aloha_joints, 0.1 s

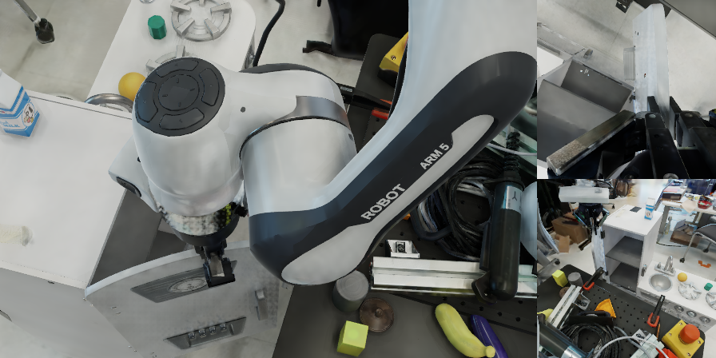R joints 28 7 1 -140 1 148 -7, 428 233 38, -1 0 -100, -57 82 1, 12. Camera 278 452 780, 15 -41 -90, -94 -34 0
[0.485, 0.123, 0.013, -2.445, 0.014, 2.580, -0.128, 0.13]

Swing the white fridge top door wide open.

[0.495, 0.130, 0.014, -2.438, 0.008, 2.591, -0.085, 0.00]
